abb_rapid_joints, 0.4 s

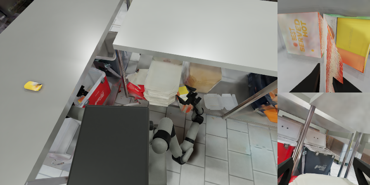R joints 38 32 53 -130 70 -11 -78, 312 -311 578, 47 76 44, 71 -63 32, 90. L joints -52 67 -62 -54 -23 -45 -38, 413 493 327, 18 -10 -98, -89 41 -20, 12. Camera -170 -43 1449, 47 3 -88, 3 -100 -2
T_ROB_R: MoveAbsJ [38.3,32.0,52.7,-130.4,69.9,-11.2,-77.6], vmax, fine, tool0;
T_ROB_R: g_MoveTo 89.5;
T_ROB_L: MoveAbsJ [-52.0,67.3,-61.9,-53.7,-23.2,-44.9,-38.5], vmax, fine, tool0;
T_ROB_L: g_MoveTo 12.3;

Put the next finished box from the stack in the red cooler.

T_ROB_R: g_MoveTo 90.0;
T_ROB_L: MoveAbsJ [-51.8,67.0,-61.5,-53.1,-23.1,-44.8,-39.0], vmax, fine, tool0;
T_ROB_L: g_MoveTo 61.7;
